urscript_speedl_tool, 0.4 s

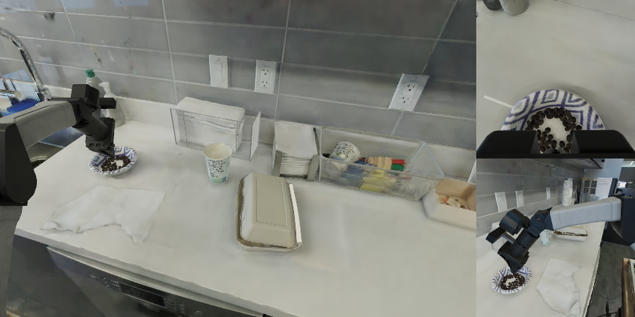R -409 500 653, -4 79 61, 100 0 6, 6. Camera 564, 1 62 79, 100 -2 0

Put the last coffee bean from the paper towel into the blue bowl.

speedl(in_tool([-0.003, 0.000, 0.004, -0.01, 0.00, 0.00]), a=5)
rq_move(253)
